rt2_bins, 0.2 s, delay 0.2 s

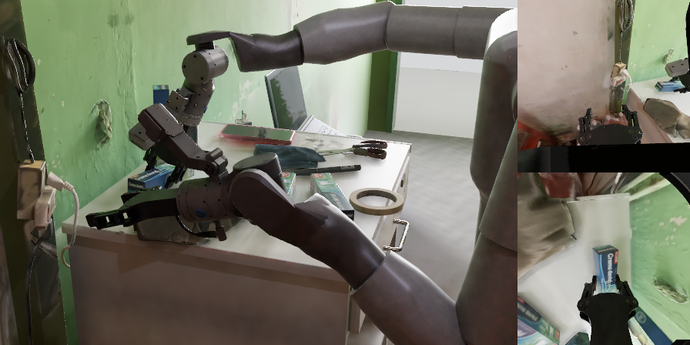R 673 -123 49, 43 -1 -91, 89 -15 42, 43. L 570 226 146, 94 -13 -30, -14 -99 0, 72. Camera 76 1012 572, 30 -88 -38, -94 -33 0

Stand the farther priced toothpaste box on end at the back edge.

0 128 128 135 144 122 124 140 128 128 128 128 128 128 0
